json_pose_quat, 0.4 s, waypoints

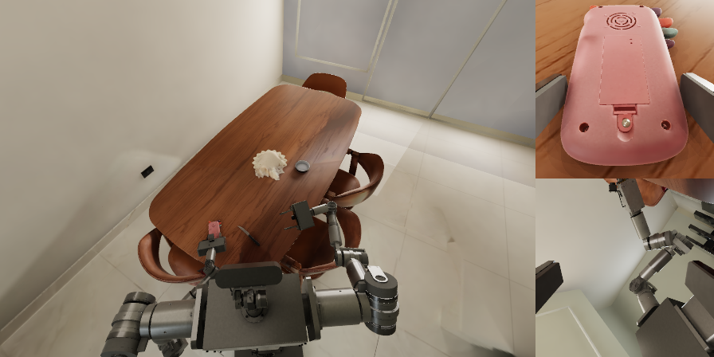R 475 -147 170, -26 97 0, -83 -22 -50, 79. L 486 277 26, 82 10 -56, 13 -99 1, 66. Camera -106 -49 1295, 62 -2 -78, -6 -100 -3
{"right": {"position": [0.475, -0.147, 0.170], "rotation": [0.561, -0.654, 0.270, 0.429], "gripper": 0.079}, "left": {"position": [0.486, 0.277, 0.026], "rotation": [0.027, -0.881, -0.061, -0.468], "gripper": 0.066}}

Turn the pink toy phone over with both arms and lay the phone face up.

{"right": {"gripper": 0.080}, "left": {"position": [0.486, 0.278, 0.058], "rotation": [0.028, -0.881, -0.060, -0.468], "gripper": 0.059}}
